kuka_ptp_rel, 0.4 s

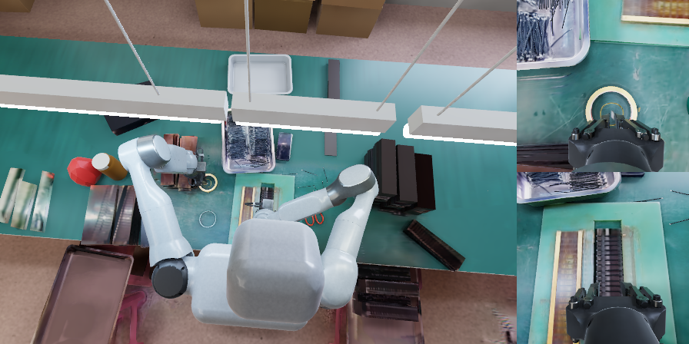R joints 19 67 -93 124 140 27 73, 289 -31 61, 31 0 -95, 1 -100 0, 40. L joints 134 68 -33 -90 -74 -2 16, 421 280 13, 2 -17 -99, -100 -9 0, 12. Camera 32 -9 1386, 32 2 -95, 8 -100 1

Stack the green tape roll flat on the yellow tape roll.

R: GRIP(39.7)
L: PTP_REL {A1 -4.15, A2 -0.23, A3 0.94, A4 -3.46, A5 0.03, A6 0.43, A7 0.56}
L: GRIP(24.2)
